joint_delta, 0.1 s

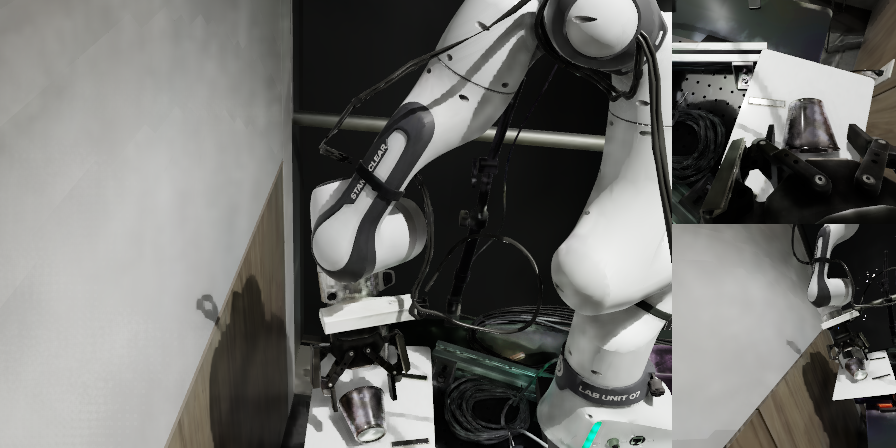R joints -53 9 44 -153 30 140 38, 344 42 105, -18 47 -86, 95 32 -3, 88. Camera 311 770 976, 9 -80 -59, -99 -11 0

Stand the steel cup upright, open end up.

R502506498500494507507500
